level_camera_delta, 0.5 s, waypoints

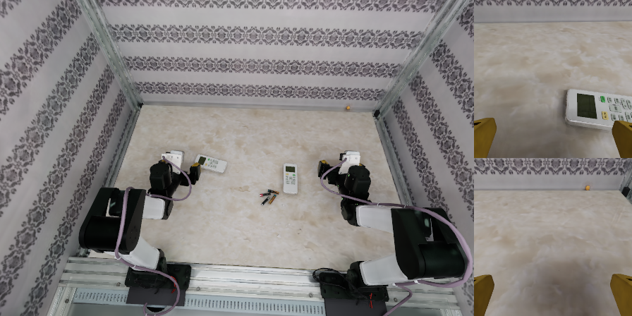R 364 773 461, 10 38 92, 100 -3 -9, 93. L -208 797 479, 19 40 90, 98 -3 -19, 93. Camera 872, -1 85 53, 100 1 0

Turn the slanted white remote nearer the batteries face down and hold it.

R440495543495476497500 L507483507513520515500
